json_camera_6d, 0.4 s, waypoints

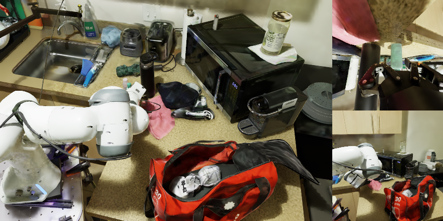R -190 -103 1452, -10 -26 96, -99 11 -7, 67. Camera 1059, 0 -68 -73
{"arm": {"position": [-0.190, -0.103, 1.452], "rotation": [0.083, 0.960, 0.268, -0.992, 0.106, -0.073], "gripper": 0.067}}

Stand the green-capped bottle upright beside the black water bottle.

{"arm": {"position": [-0.237, -0.095, 1.357], "rotation": [0.101, 0.988, 0.117, -0.991, 0.110, -0.078], "gripper": 0.066}}
